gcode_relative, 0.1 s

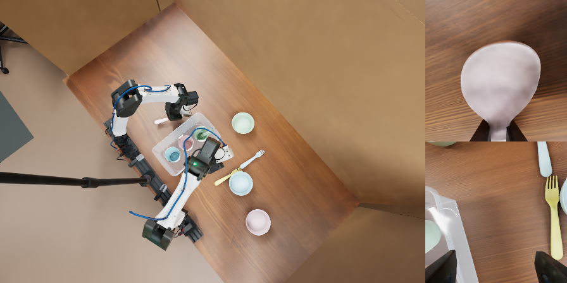R 308 -161 186, 42 -2 -91, -26 -96 -10, 60. L 270 181 35, -37 13 -92, -37 -93 2, 12. Camera 204 -263 1168, 14 17 -98, 77 -64 0

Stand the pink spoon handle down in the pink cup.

T1 G91 G1 X18.1 Y0.1 Z-4.5 A0.5 B0.3 C0.4 S53.3
T2 G91 G1 X1.5 Y-5.1 Z27.4 A-3.5 B-5.8 C-1.6 S0.0
